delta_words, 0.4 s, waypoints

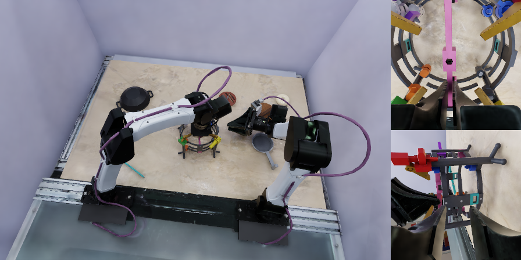R 172 770 436, -90 22 37, 24 97 0, 33. L 33 742 379, -3 93 37, 100 1 4, 7. Camera 864, 2 88 47, 100 -2 0

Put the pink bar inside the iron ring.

R right 0 open 1 L right 2 down 23 tipaway 0 close 7
